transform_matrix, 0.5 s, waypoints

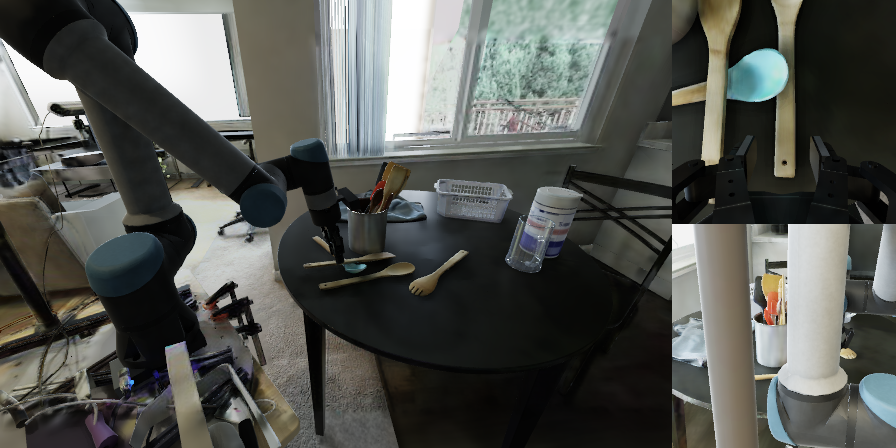R 419 -109 110, 18 -8 -98, -41 -91 -1, 42. Camera 7 -570 509, 60 67 -45, 73 -68 -3
matrix: 0.891 -0.415 0.183 0.419 -0.408 -0.910 -0.077 -0.109 0.199 -0.006 -0.980 0.110; gripper: 0.042

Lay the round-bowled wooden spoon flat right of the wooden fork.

matrix: 0.909 -0.416 0.001 0.428 -0.416 -0.909 0.001 -0.115 0.000 -0.001 -1.000 0.021
